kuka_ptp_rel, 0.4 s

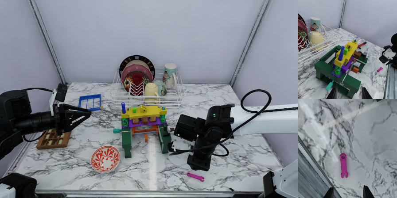R joints 65 86 59 -60 3 -2, 115 -168 92, 7 2 -100, 92 -39 6, 36. L joints -16 36 28 -8 44 -5, 201 220 258, 48 -86 -19, -82 -51 25, 32. Camera -186 11 652, 77 -1 -64, 0 -100 2

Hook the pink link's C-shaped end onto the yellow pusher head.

R: PTP_REL {A1 -0.29, A2 0.66, A3 -1.18, A4 0.82, A5 -1.40, A6 -1.95}
R: GRIP(37.5)
L: GRIP(32.9)
